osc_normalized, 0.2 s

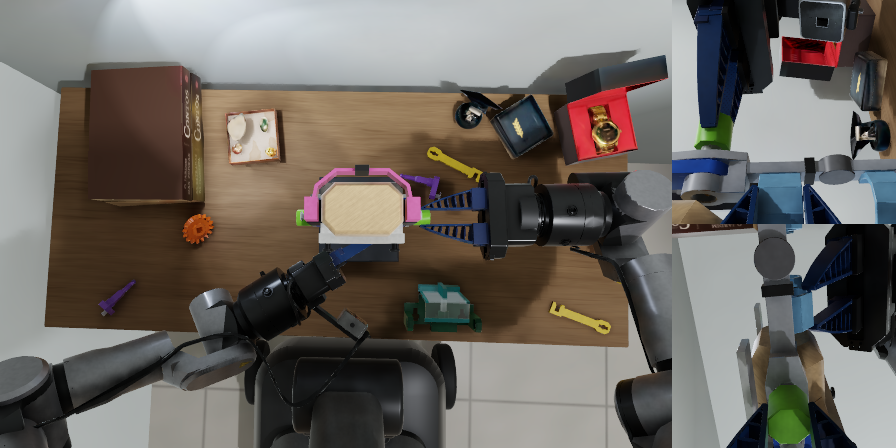R 344 -103 203, -2 100 0, -100 -2 5, 20. L 320 -35 157, 52 -85 0, 0 0 -100, 22. Camera 292 5 858, 6 4 -100, 1 -100 -4

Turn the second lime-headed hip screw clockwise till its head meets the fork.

[0.000, 0.000, 0.000, -0.009, 0.407, -0.002, 0.86, 0.000, 0.000, 0.000, 0.000, 0.000, 0.000, 0.86]
